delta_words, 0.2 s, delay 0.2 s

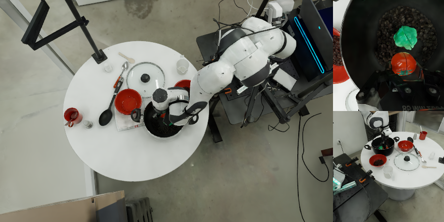R -31 1371 382, 2 100 4, -68 4 -73, 55. Camera 1430, 0 96 27, 100 0 0

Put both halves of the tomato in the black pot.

R left 17 down 16 near 13 tipnear 2 ccw 1 tipleft 1 close 40
